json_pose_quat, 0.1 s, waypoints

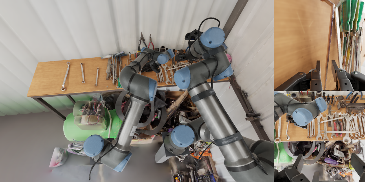R 375 -316 419, 46 -3 -89, -2 -100 2, 88. L 644 -87 25, 1 78 -63, 2 63 78, 23. Camera -177 7 1050, 51 -3 -86, -10 -99 -2
{"right": {"position": [0.375, -0.316, 0.419], "rotation": [0.011, 0.972, -0.010, 0.237], "gripper": 0.088}, "left": {"position": [0.644, -0.087, 0.025], "rotation": [0.001, 0.011, 0.902, 0.432], "gripper": 0.023}}

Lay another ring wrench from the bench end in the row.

{"left": {"position": [0.645, -0.087, 0.027], "rotation": [0.003, 0.010, 0.902, 0.432], "gripper": 0.001}}
